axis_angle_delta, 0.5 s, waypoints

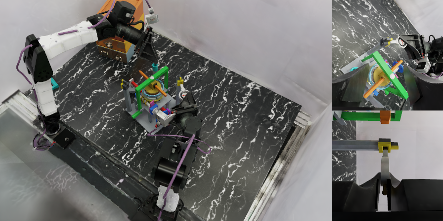R 390 -117 196, 62 78 1, -1 -1 100, 12. L 410 52 292, 37 -83 -41, -65 -55 52, 68. Camera -167 -423 1105, 42 31 -85, 60 -80 1

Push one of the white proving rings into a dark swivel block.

right position: 0.3 0.5 0.0; rotation: -0.50 0.87 0.04 0.7; gripper: 0.0
left position: 0.0 0.0 0.0; gripper: 6.8
